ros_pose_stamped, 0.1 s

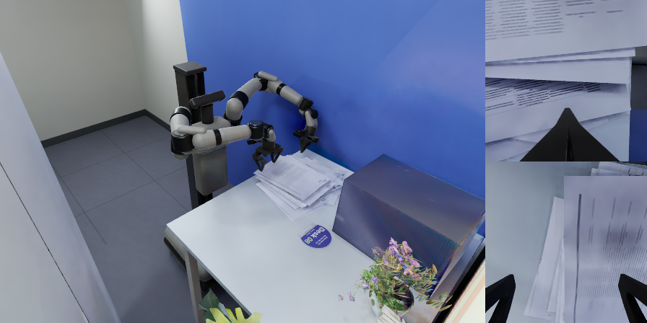R 367 86 133, 1 -1 -100, -14 99 -1, 89. L 340 358 83, 3 -41 -91, -100 -5 -1, 0. Base. Camera 1181 -726 933, -64 52 -56, 63 77 0
right_pose: {position: {x: 0.3666, y: 0.0858, z: 0.1331}, orientation: {x: -0.069, y: 0.998, z: -0.003, w: 0.005}}
right_gripper: {position: 0.0895}
left_pose: {position: {x: 0.3400, y: 0.3580, z: 0.0831}, orientation: {x: 0.707, y: -0.675, z: 0.155, w: 0.141}}
left_gripper: {position: 0.0000}
base: {forward: 0.0000, left: 0.0000, turn_left: 0.000}

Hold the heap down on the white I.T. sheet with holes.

right_pose: {position: {x: 0.3667, y: 0.0859, z: 0.1333}, orientation: {x: -0.068, y: 0.998, z: -0.003, w: 0.005}}
right_gripper: {position: 0.0893}
left_pose: {position: {x: 0.3401, y: 0.3582, z: 0.0829}, orientation: {x: 0.708, y: -0.675, z: 0.156, w: 0.140}}
base: {forward: 0.0097, left: 0.0017, turn_left: 0.000}
